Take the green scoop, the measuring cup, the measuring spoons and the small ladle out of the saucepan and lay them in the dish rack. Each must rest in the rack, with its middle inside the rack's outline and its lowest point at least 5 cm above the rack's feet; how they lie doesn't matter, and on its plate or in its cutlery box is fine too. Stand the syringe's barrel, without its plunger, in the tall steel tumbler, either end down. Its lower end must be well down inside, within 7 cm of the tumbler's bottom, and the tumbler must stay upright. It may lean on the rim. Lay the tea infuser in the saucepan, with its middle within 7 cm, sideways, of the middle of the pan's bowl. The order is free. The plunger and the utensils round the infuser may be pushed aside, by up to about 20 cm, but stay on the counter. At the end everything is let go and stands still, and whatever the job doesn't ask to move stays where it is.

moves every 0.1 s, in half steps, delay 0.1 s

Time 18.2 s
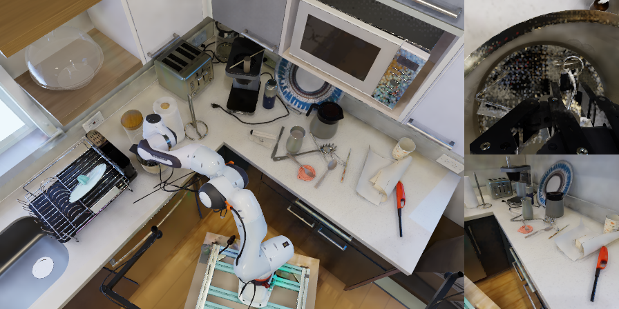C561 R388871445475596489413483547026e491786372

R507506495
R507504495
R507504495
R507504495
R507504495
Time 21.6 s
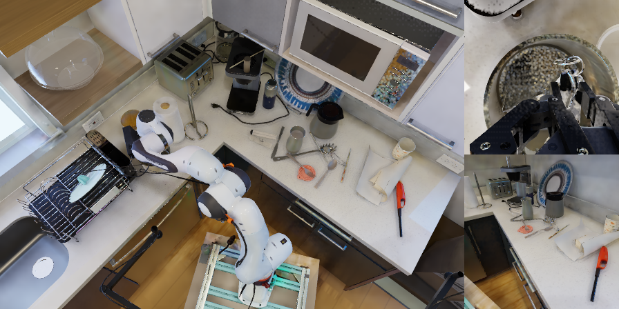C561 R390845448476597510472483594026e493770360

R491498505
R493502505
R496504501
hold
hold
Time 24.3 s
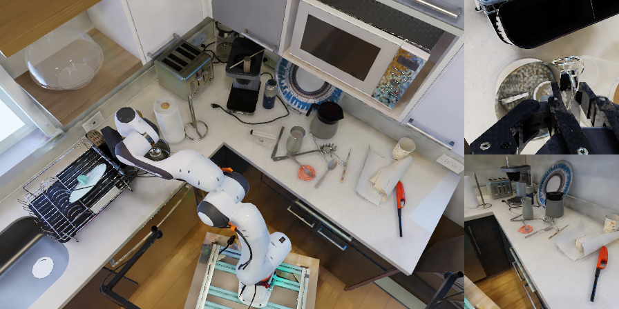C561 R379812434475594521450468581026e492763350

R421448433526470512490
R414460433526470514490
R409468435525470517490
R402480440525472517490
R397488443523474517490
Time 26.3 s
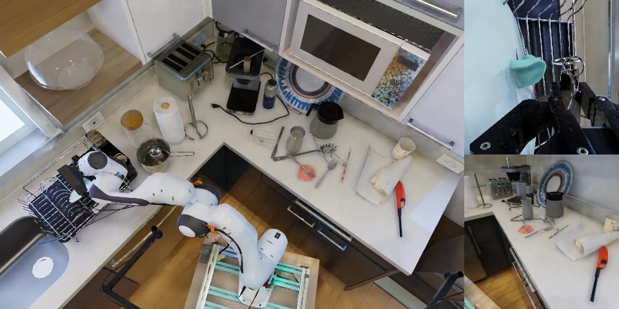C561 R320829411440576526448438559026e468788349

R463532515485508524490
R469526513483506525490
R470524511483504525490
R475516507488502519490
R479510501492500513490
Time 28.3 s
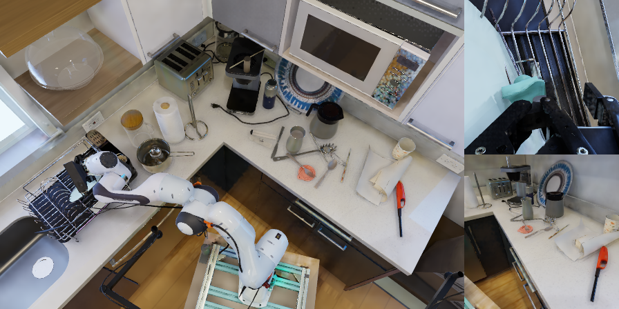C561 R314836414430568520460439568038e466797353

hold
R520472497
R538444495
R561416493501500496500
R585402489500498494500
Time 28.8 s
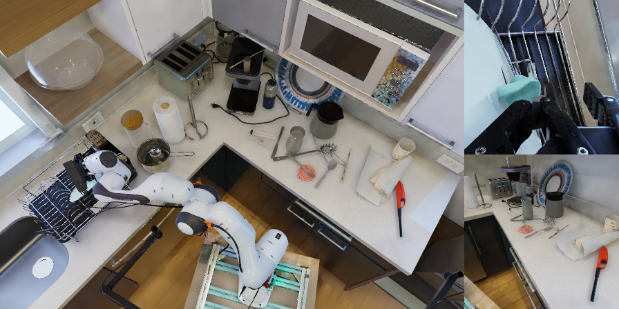C561 R315832414429568521461438568038e467794353

R619410487499498479500
R645428484498496465500
R672456483496496448493
R687476482497494437494
R683490483497494437492
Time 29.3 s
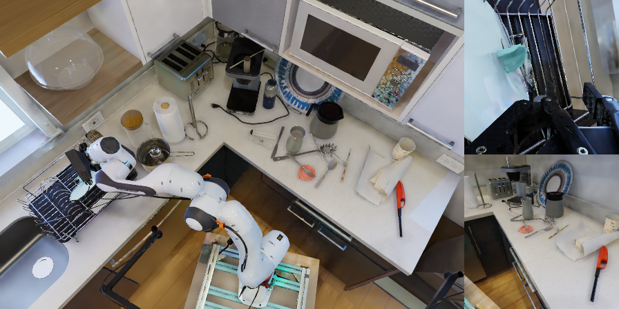C561 R335814417442579520450446568031e478776351

R672498487497494439500
R646504492498496448500
R622506497501496455500
R584508498502498470500
R553506500503498480500
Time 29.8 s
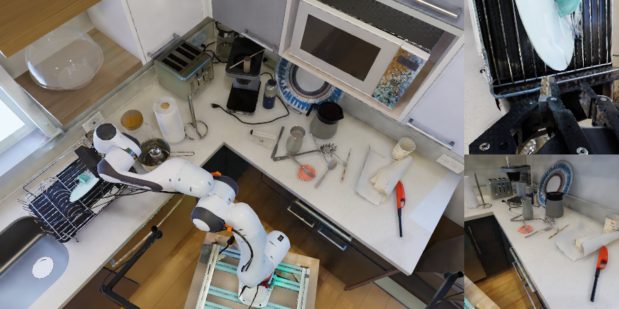C561 R357813415466593516435465567028e485767349

R537506502504500488500
R529504503505500490500
R527504503506500492500
R527504503506500492500
R523502500504500492500
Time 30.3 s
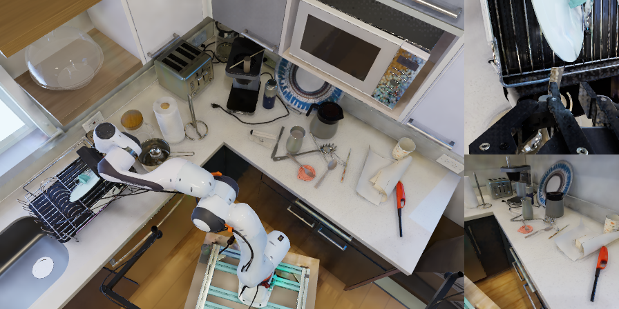C561 R360813416469594517434466567028e485767348

R518502498
R513500495
R507500495
R503502497
hold
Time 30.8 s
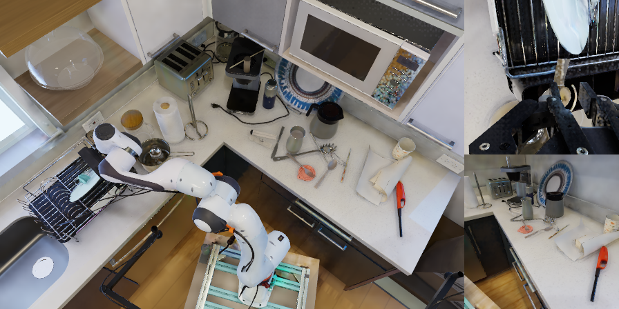C561 R362813416472594518433467566028e486766348

hold
R496500501
R494498502
R494498502
R494498502
R494498502
R494498502
R494498502
R494498502
R494498502
R494498502
R496500501
R496500501
R496502501
R496502501
R478532504501510496500
R459562504503520490500
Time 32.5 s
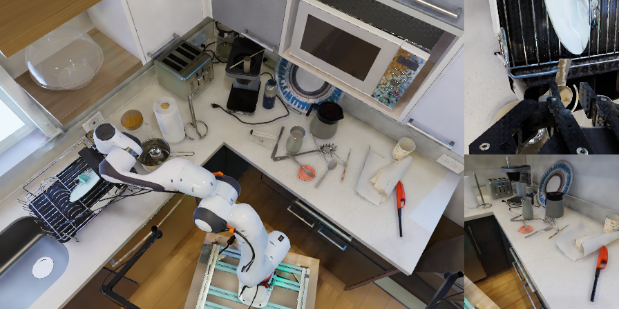C561 R362813415472594518434467567028e485767348

R454584508503518490505
R457592511501512491505
R471576515500506494500
R481554519
R487532517
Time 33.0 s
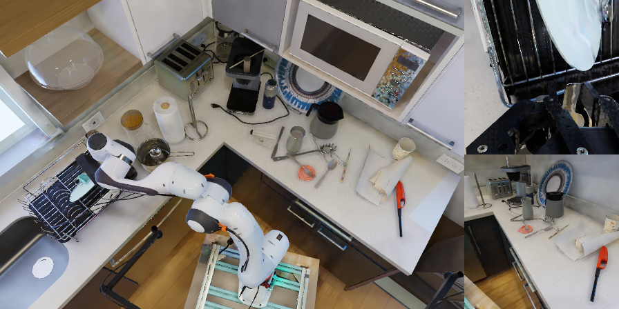C561 R356829416478595520438470572033e479774350

R490518514
R490508508
R491502505
R491502505503500501467
R493502505503500501467
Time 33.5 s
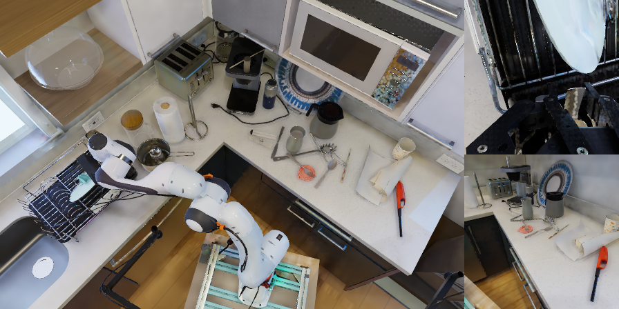C561 R356830417478595520438470573032e477776351

R493502505503500501469
R495504504502500499478
R494504502500500500482
R496502501500500500482
R500502500498500501482
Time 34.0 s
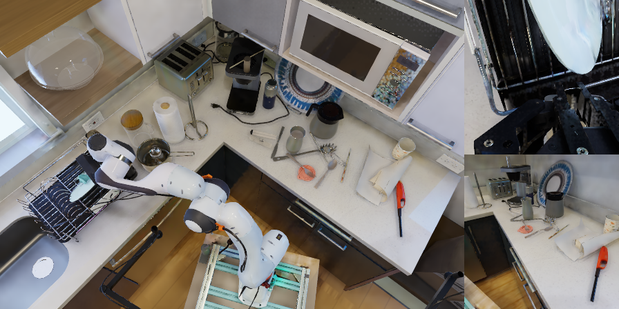C561 R355830418478595521438469572018e477776350

hold
hold
hold
hold
hold
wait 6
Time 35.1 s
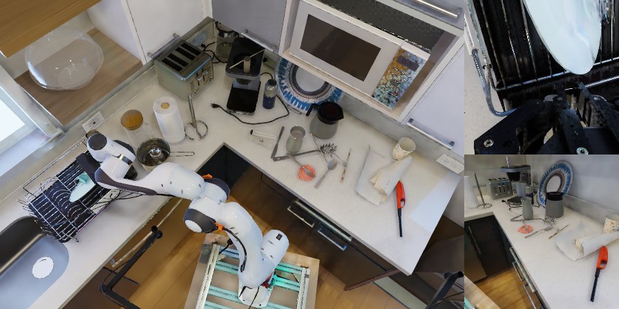C561 R355831418478595521438469573018e477777350

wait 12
R501480497501500502490
R501460497
R501440497504502505490
R504424499504502505490
R502412499505502507490
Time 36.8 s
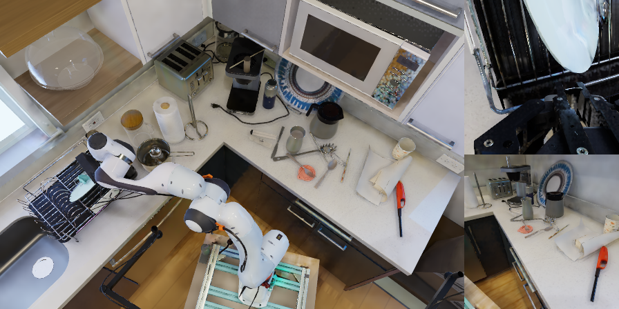C561 R355828418476595521438469572018e477776350

R502408499503504508490
R470424481493508522490
R438440463482514534490
R407460453474518545490
R388474449468522554490
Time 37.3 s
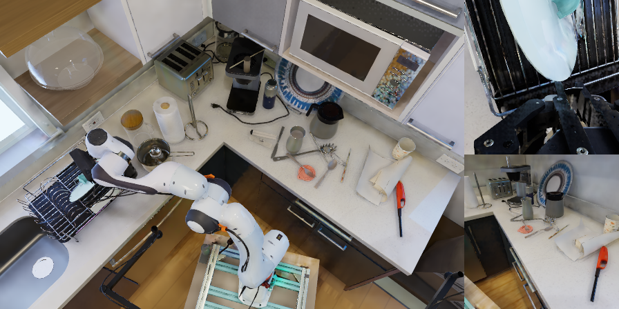C561 R349816413465592517444465575018e478774349

R377486448465524557490
R376494449461524557490
R379508452461522552490
R380516456462520548490
R396542469474516533490
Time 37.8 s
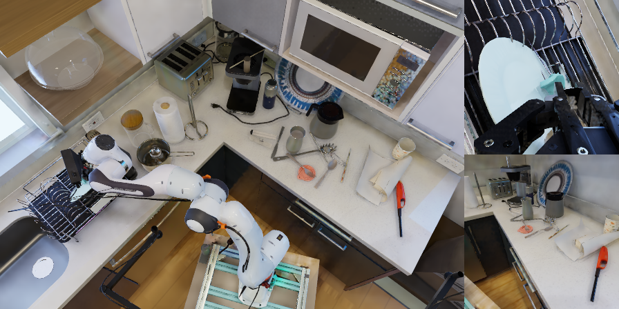C561 R327815400437578502464469588018e476777350

R411562483482512521490
R428564496492510513490
R437554503495510510490
R451538511497508510490
R462534513499508504490
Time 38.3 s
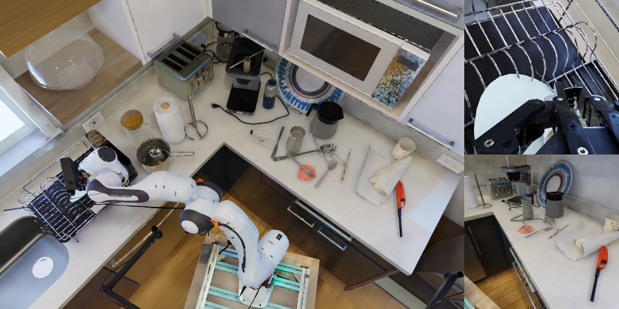C561 R314829394429570497470474592018e470787351

R473524514499506503490
R481518513
R487512511500506500514
R491510510502504499514
R490508508501504497514
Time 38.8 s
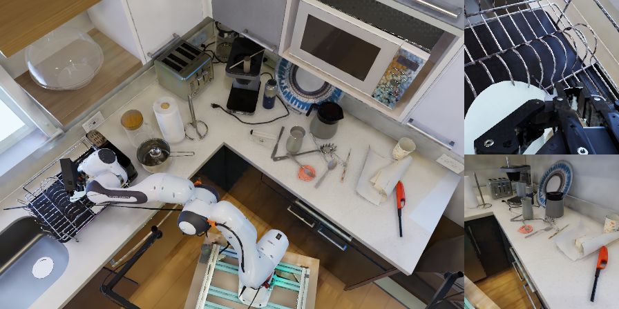C561 R312831395427569497471474592024e467792351

R490506508502504499508
R493498509
R494492508
R497490510
R500494506
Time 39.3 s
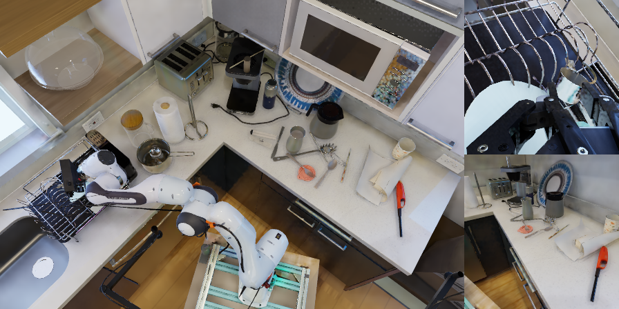C561 R310832395427569498472474592032e466793351

R501498504
hold
hold
hold
hold
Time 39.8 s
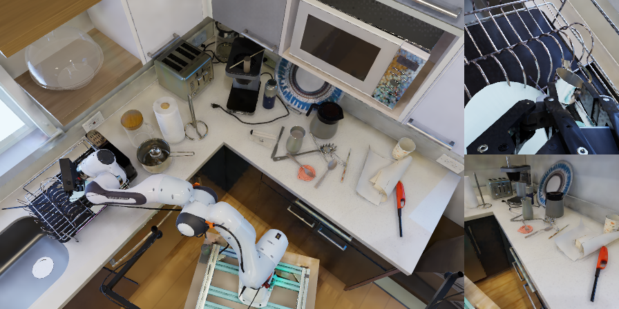C561 R310831396428569499473473592032e467792351

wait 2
R522470503
R542440504
R571410513503498497500
R596394512504494494500
R630414524517476483500
R653442535531460474500
R664474548542444468500
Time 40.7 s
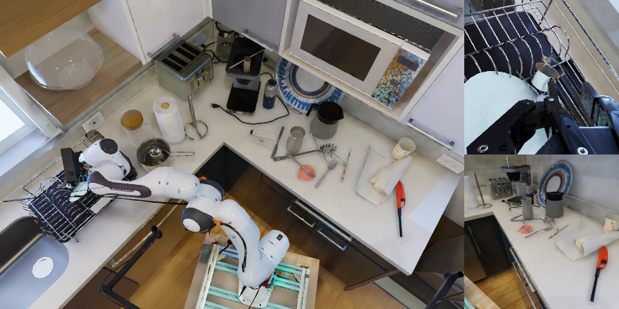C561 R321816403429570501469468590032e473783353

R663496552547436466500
R659508553549430465495
R653510554549426464495
R648512551547422464493
R644508553543420466500
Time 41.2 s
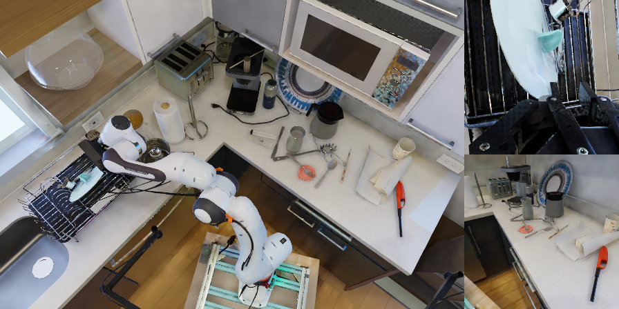C561 R351814419448586500429457555027e486773357

R636514553539418467500
R628518554535416468500
R615528554533414469500
R607538555530412470500
R596552555526410472500
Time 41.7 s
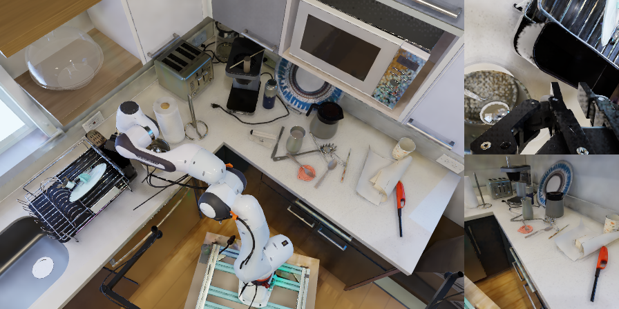C561 R375818432468595500406468510025e491771361

R589564558522408471500
R582578558517408471500
R578586557515408471500
R560600544508416474500
R548610532502426476500
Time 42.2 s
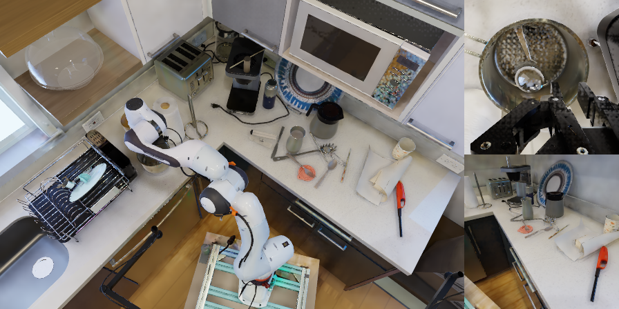C561 R394831444489599502410491458025e492776365

R526598514498442482500
R510582503497456486500
R499546496497470492500
R494518494499480498500
R492500494500484500500
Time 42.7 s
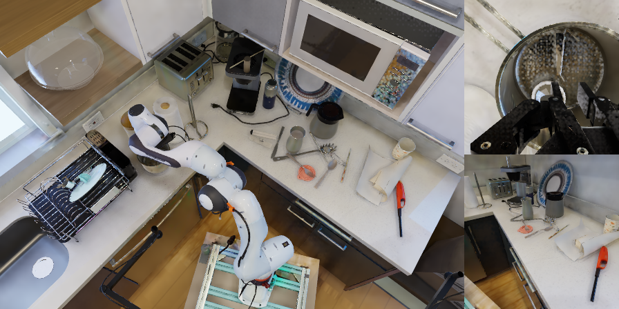C561 R400848447501600500423500437025e490782369

R492492496501486502500
R494494496501488502500
R494496494500488500500
R494496494498490501500
R496498495498494501500
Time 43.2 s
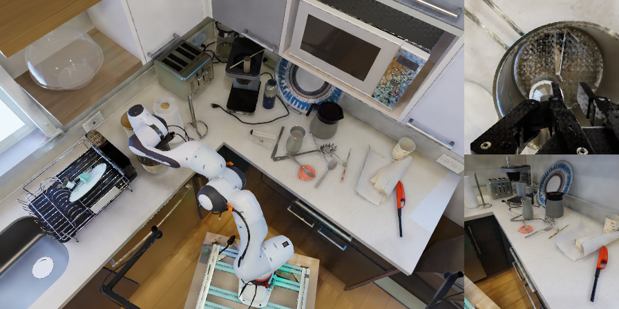C561 R399848447501600500426500433025e490782369

hold
hold
hold
hold
R502534499499504496500
R503566501499506492500
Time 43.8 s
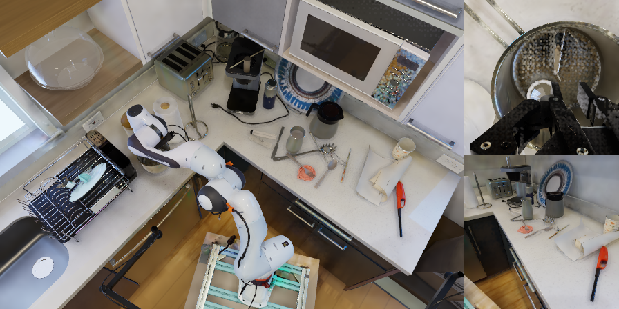C561 R399848447501600500427501432025e489783369

R503594501499506492500
R502608499502506493500
R499596503503506497500
R499578504506506500500
R499556504506506500500
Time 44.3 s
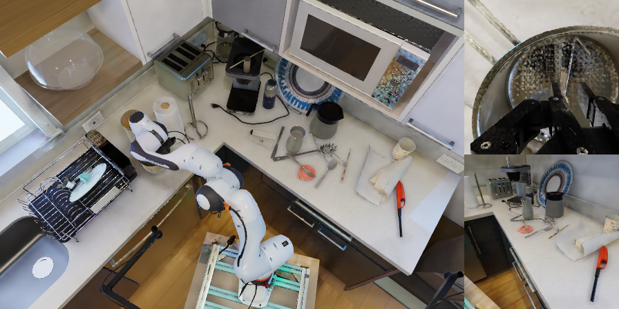C561 R400864446506600496427502432025e488788371

R499542504507506502500
R499528503507506502500
R499520503507504502500
R501514502507504502500
R499508504507504502500
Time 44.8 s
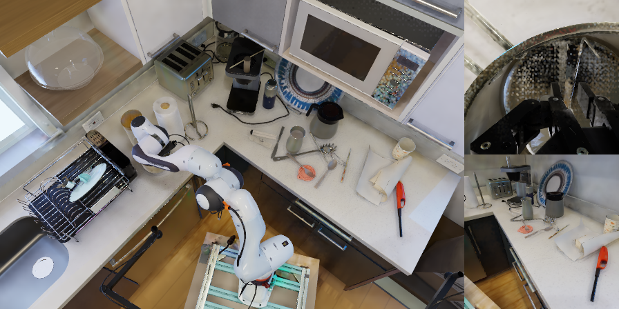C561 R400871446506600497427502432025e488789372

R501506504507506502475
R501506504507506502475
R501506504507506502477
R504504499504504501486
R507504495502502499491
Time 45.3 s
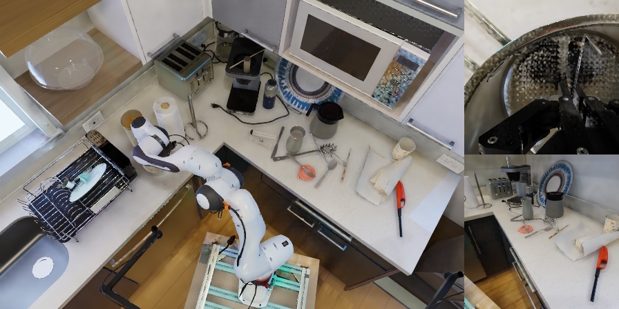C561 R399871447505600499425503434009e488789372

R506504494500500500491
R504504494499500498491
R504504494
R501502496
R501502496
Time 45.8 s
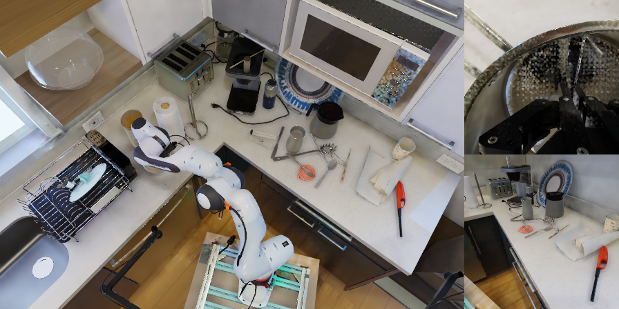C561 R400871447505600500425504434008e489787372

R501502496
R501502496
R501502496
R501502496
R501502496
R501502496
R501502496
R501502496
R501502496
R495478493
R490452491
R487414492501500502492
R482378498
R481344500507502508492
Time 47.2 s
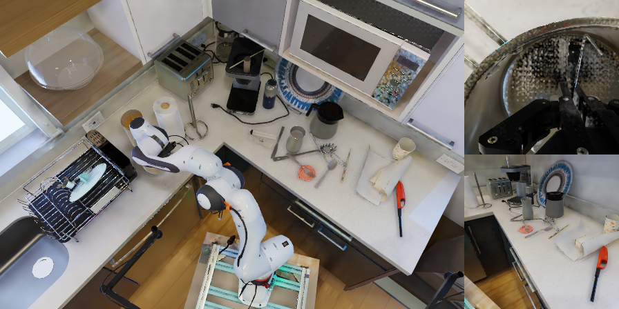C561 R399866445506600499425504434008e489785370

R479324501510504511492
R462320488512522521492
R446322475511538530492
R430338459507556538492
R419354451503568544492
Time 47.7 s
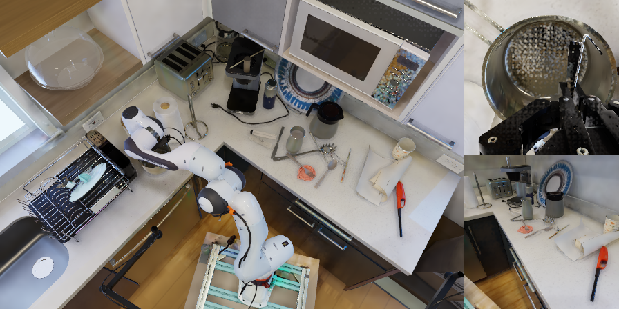C561 R394839442497600504418500443008e490777365

R410370449500576547492
R408380450497578550492
R403396454493578551492
R400408457491578552492
R395426463485576554492
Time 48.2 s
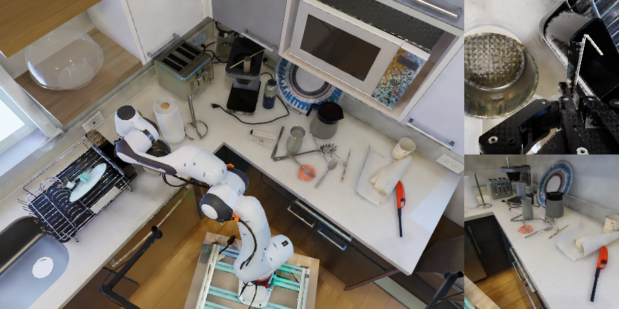C561 R374816430470595510405470491008e493767357

R389440468483574555492
R382458474478572557492
R376470481477570559492
R371480484473568561492
R366486488469566562492
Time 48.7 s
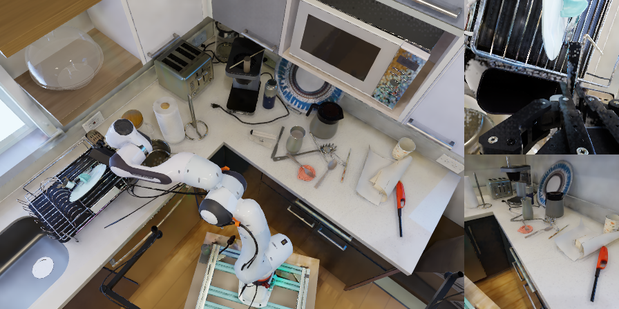C561 R354812422448584515423446533008e491766353

R359492491465562563492
R354494495462560567492
R358518506465550562492
R361538516469542556492
R383558535480530539492
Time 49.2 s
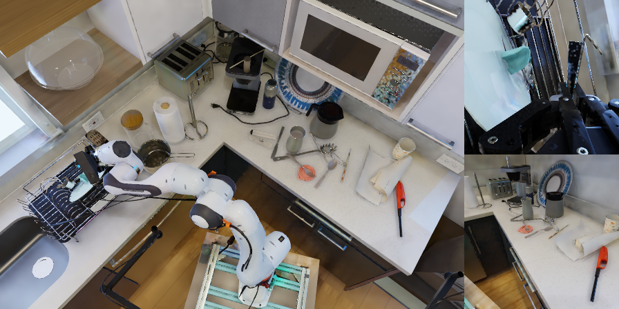C561 R329819415427565521465438571008e480775353

R402572548489520529492
R421564554497512520492
R432554554500508517492
R445530547504506516492
R454524538505504513492
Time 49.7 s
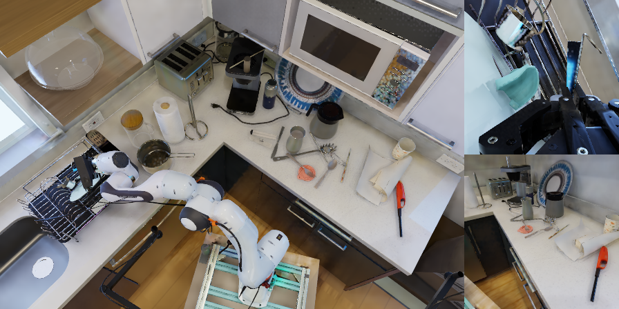C561 R318836419424561522475441577009e470791355

R468512529505502509492
R476504523505502507492
R484498521506502504518
R490498519506502504518
R492496518505502502517
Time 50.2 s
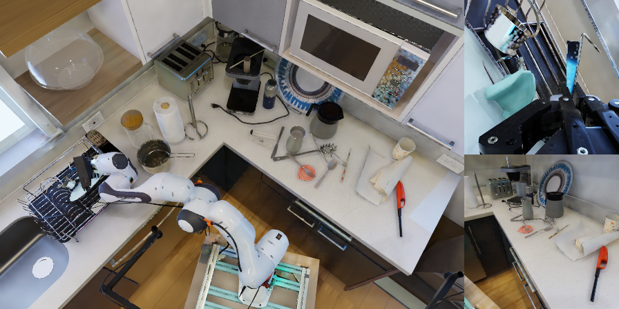C561 R314839421423559523478440577017e467799355

R491492516504500505509
R490494514
R490494514
R491492512
R493490511
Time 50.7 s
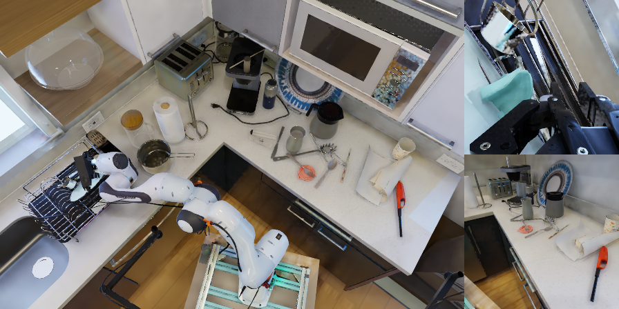C561 R314839422422558523478440577026e466800355

R494490506
R498488505
R499488504
R502490506
R502492506
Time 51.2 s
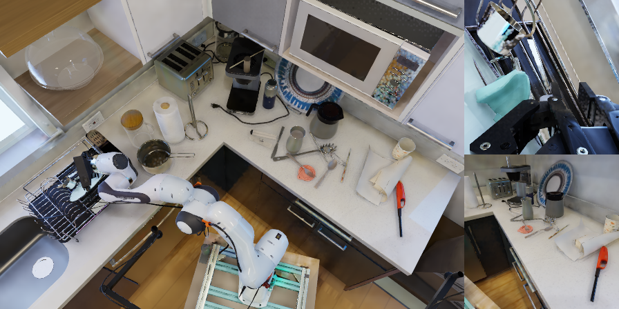C561 R313839423421557524479439576026e465802355

R503494503
R503498503
hold
hold
hold
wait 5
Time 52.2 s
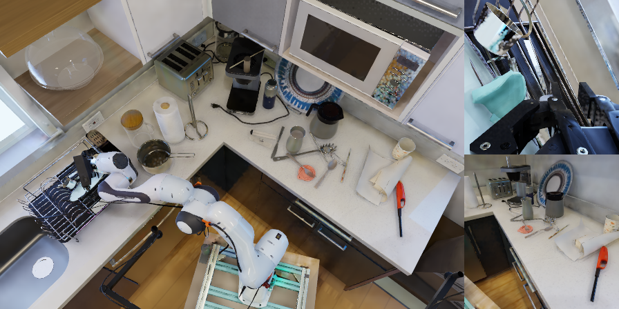C561 R313838423421557524479438576026e466801355

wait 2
R516468490
R529436481
R551406469501500496500
R567388457497500492500
R605398454493502475505
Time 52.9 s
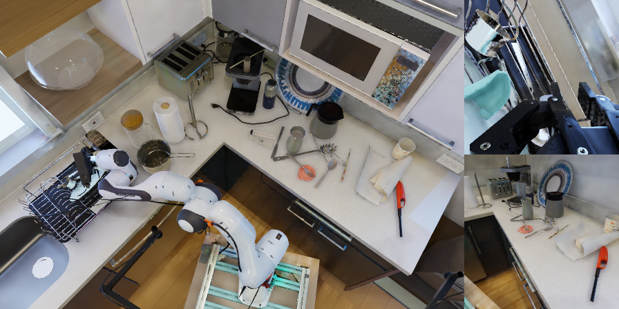C561 R316827424421555526480436575026e470792354

R641418456490502459505
R677448466487504441511
R699466475486506431506
R712478488483508428510
R715484495483512430505
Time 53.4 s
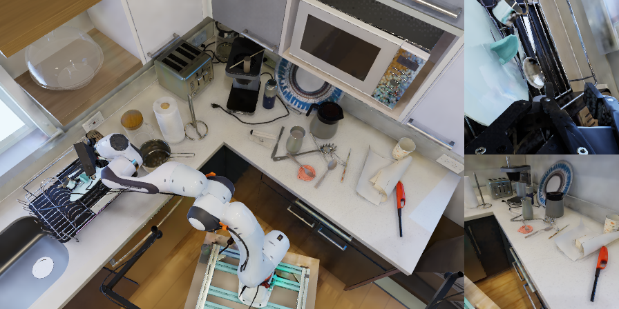C561 R339814422438575523464447577038e482771350

R710490512483514440508
R702496525484518448500
R695504541484522461500
R688508552485524469500
R684510557483526476500
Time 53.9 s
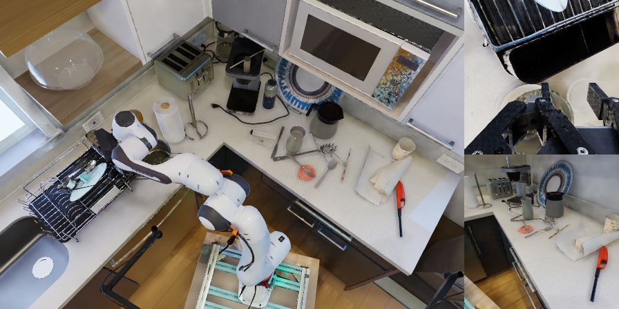C561 R381810432471594517459472587046e495760348

R680510557482528481500
R675510556481528483500
R673508555484528485500
R669508552485528486500
R669508550485528486500
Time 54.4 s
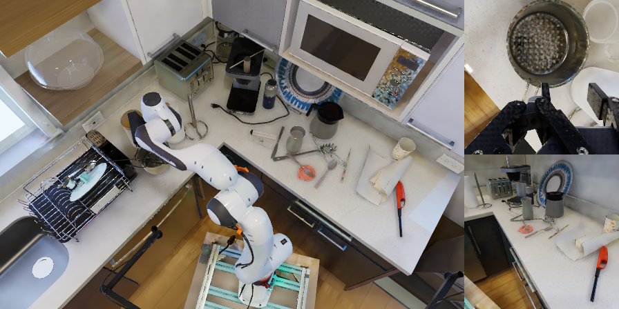C561 R413812447483598513474483595046e504756349

R669512546486528490500
R670514543488528491500
R670520537491528493500
R672522530492528494500
R671526522494528500500
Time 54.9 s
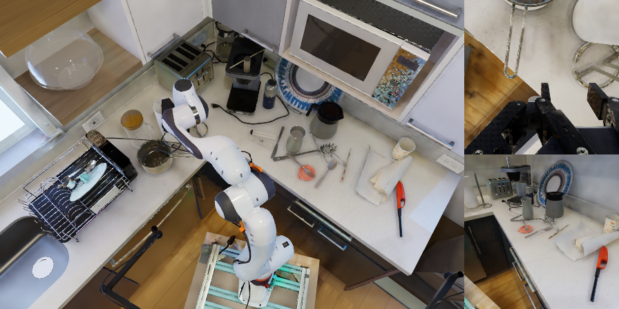C561 R451815462492599509495491599046e513754350

R670528518496528501500
R671534515500530506500
R668538512503530509500
R666542506507528513500
R665546503507528514500
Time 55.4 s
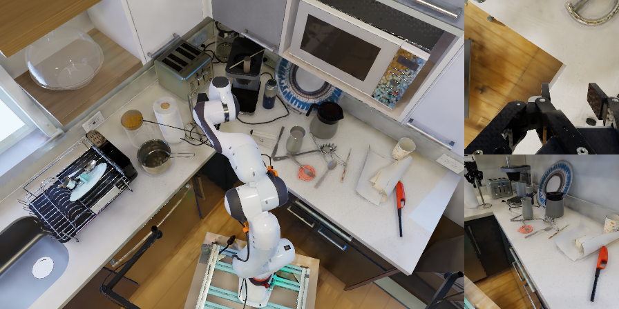C561 R483821468491599508514493599046e521751347

R664546501507528514500
R661548500507528514500
R659554498511526517500
R656562495511526519500
R651574488514522521500
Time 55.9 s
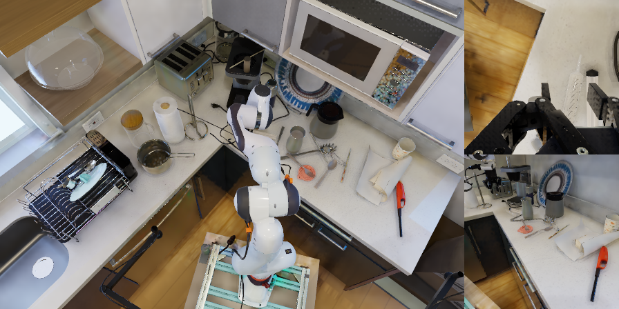C561 R523832471483597515536492593046e530748343

R645582484516520522500
R626584478518516521500
R608582476518512519500
R577568479514508516500
R555556487512506510500
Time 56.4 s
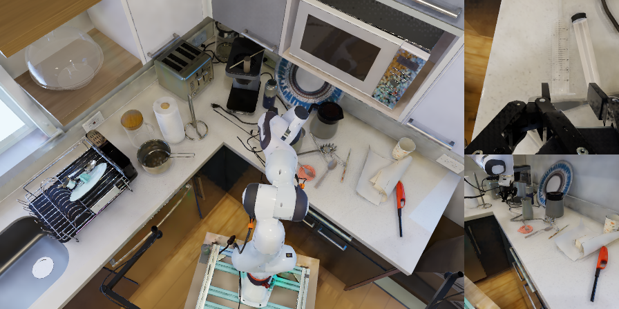C561 R551848468471592527548490587046e536748343

R525534498508502506500
R503520503
R490508508
R488504508
R488504508
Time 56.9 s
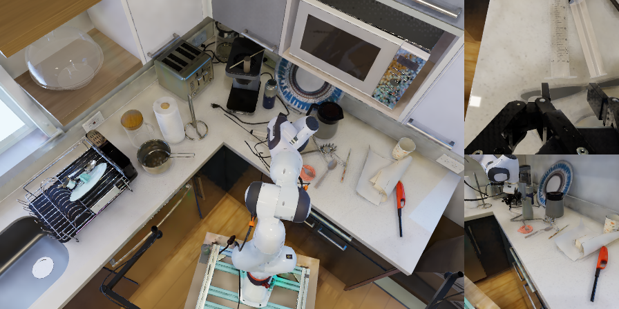C561 R555851466468590530550489586046e538748343

R488504508
R490504508
R491504505
R495504504
hold
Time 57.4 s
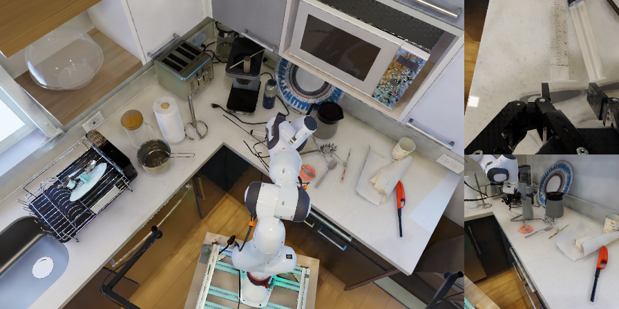C561 R554852467469590530549488586046e537748343

hold
hold
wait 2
R486526514500498500500
R473554527500494500500
R462582537500494500500
